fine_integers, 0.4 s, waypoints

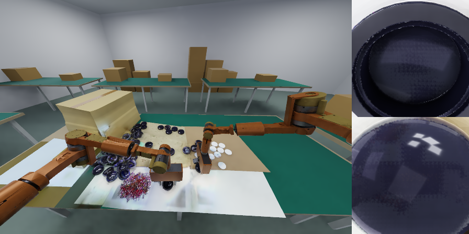R 725 -164 15, -1 0 -100, 100 0 -1, 62. L 630 42 26, -1 0 -100, 1 -100 0, 76. Base. Camera 366 1 635, 84 -1 -54, -1 -100 0
72536,-16415,1511,-22244,-22137,65,6206,62986,4228,2610,-31410,-175,139,7575,0,0,0

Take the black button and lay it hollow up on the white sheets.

72459,-16513,4841,-22144,-22135,-18,5556,62639,4226,5614,-31558,-81,221,7640,-7,0,-11
